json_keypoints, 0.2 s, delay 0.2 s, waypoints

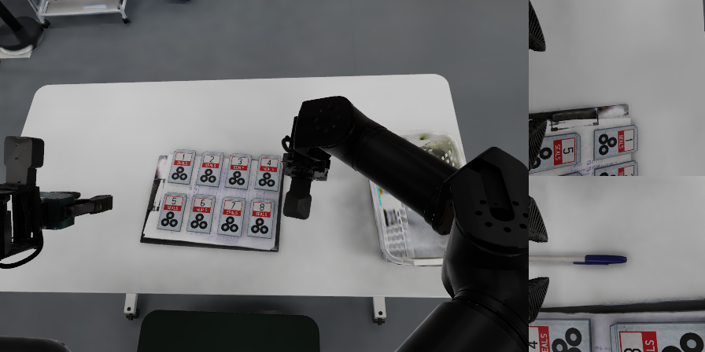R 498 -246 46, 19 -3 -98, 17 99 0, 35. L 398 200 158, 50 -6 -86, -9 -100 2, 64. Camera 133 -214 858, 41 8 -91, 3 -100 -7
{"right": {"points": [475.3, -241.7, 163.6, 493.1, -272.9, 45.8, 502.2, -218.4, 45.7]}, "left": {"points": [337.8, 207.1, 261.4, 394.2, 157.7, 158.7, 401.5, 241.6, 156.9]}}

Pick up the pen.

{"right": {"points": [473.2, -241.8, 165.6, 491.6, -273.1, 48.0, 500.6, -218.3, 47.9]}, "left": {"points": [337.9, 269.5, 273.5, 395.1, 221.0, 170.9, 402.0, 304.2, 169.4]}}
